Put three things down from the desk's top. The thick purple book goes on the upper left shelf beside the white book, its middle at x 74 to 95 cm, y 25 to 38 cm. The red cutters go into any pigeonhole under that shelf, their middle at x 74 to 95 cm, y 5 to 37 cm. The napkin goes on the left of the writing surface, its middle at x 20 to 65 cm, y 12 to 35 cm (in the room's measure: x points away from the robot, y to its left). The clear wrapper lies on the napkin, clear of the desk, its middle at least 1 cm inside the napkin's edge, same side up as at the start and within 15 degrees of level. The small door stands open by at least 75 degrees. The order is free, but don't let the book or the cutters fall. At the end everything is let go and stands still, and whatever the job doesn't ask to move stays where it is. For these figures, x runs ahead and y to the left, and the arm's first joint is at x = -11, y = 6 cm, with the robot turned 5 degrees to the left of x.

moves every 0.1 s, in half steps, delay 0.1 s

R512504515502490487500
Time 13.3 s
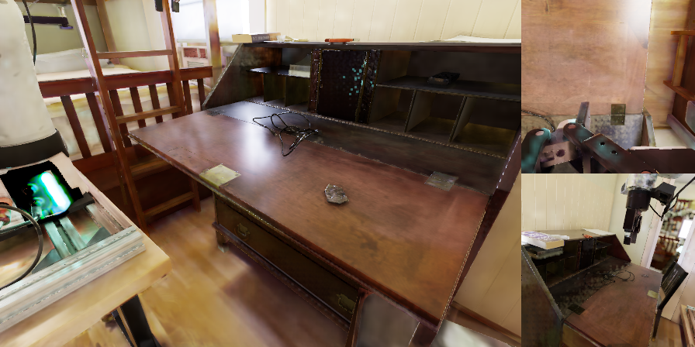C529 R430486473491600500428493569088e381409367

R523510528501482472500
R534514541500474460500
R538518546501468455500
R538520548502468453495
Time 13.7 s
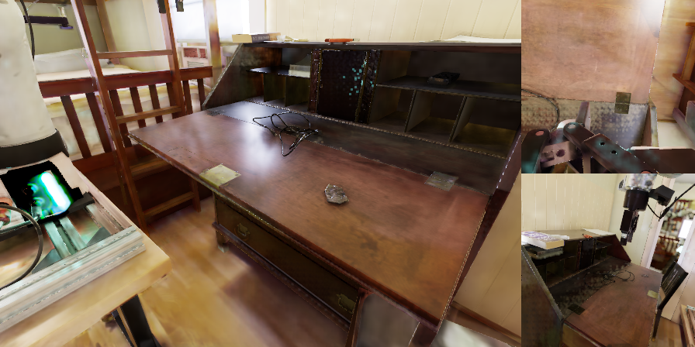C529 R434487478506600500421504562088e381409368

R542520546502466453495
R544518546502466453494
R542518546502468453500
R542516546502468453500
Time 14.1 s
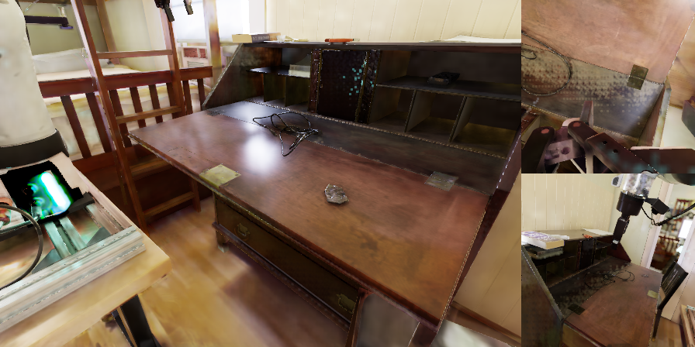C529 R440490485529596504415523548082e381409370

R540516547502468453500
R540516547504470452500
R542516546505470454500
R542516546505470454495
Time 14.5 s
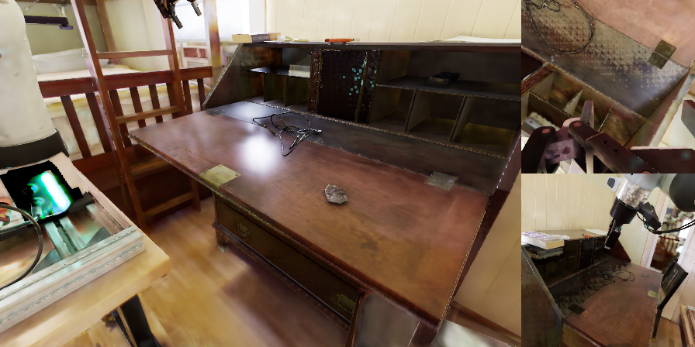C529 R446492493550586511417544534082e382409372

R542516545505470454495
R542516546505470454495
R540516547503470454500
R538516548503470456500
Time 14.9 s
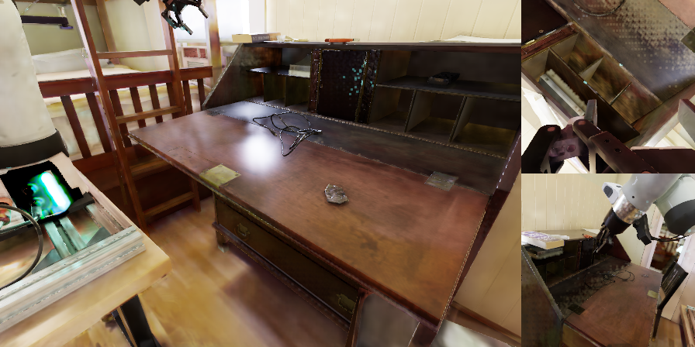C529 R452494499567571521426563522076e383410376

R537516548503470456500
R537516550504470458500
R535516551504468458500
R535516551504468458495
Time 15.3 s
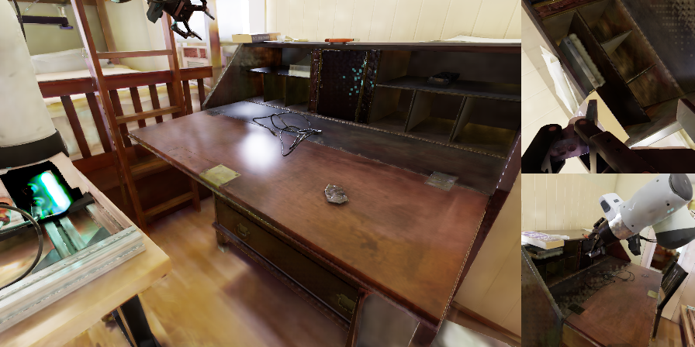C529 R458496506578554532440579511076e387411381

R536516553504468458495
R536514553504468458495
R537512555506470457500
R539508556505472456500
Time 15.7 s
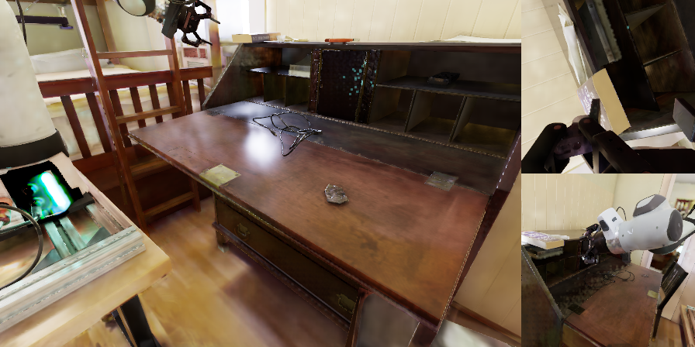C529 R463499512581536547458591503070e393412386

R541506560505472456500
R538506559506472457500
R536504553506476464500
R533504545506480468500
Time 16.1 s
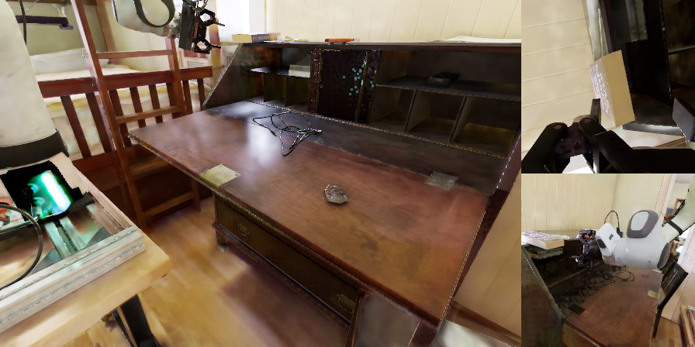C529 R467501519579518559479598499070e398415392

R525498534505486479500
R521496529505488483495
R518492526505490485495
R520492525507490483500
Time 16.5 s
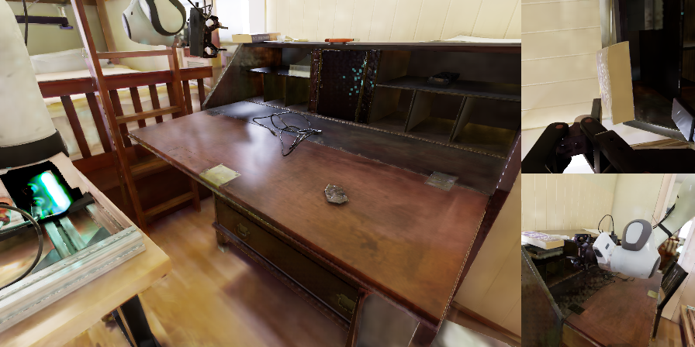C529 R469503523576510565489599498065e403417395

R521494522507490483500
R521498522505490483500
R521498522505490485500
R517496517505494490500
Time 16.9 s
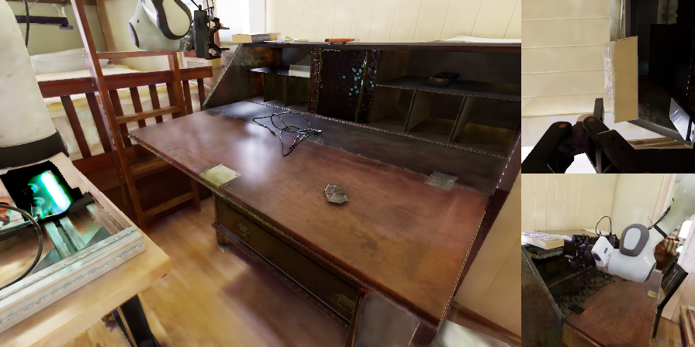C529 R471503525573504568497600498065e405418397

R514494514506496494500
R510492509505498496500
R507490508505498496500
R508490505
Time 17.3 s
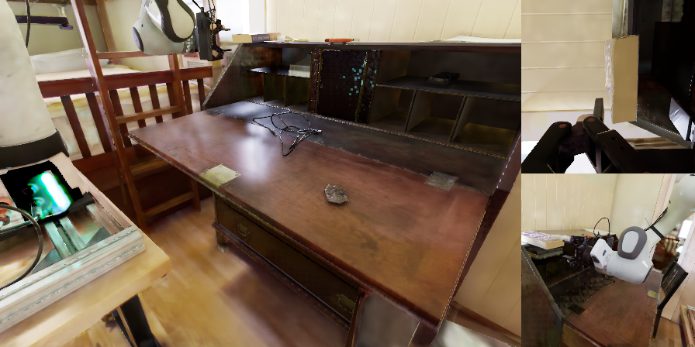C529 R472503526572502569499600498065e406419398

R508490505
R508494504
R505498502
R503500501
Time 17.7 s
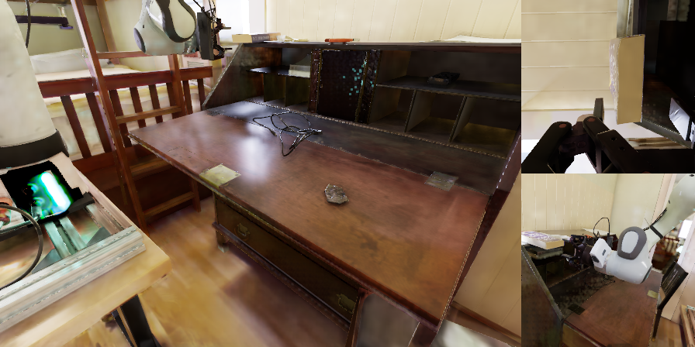C529 R473502527572500570500600500065e406420399

hold
hold
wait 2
R520500520
R540500539
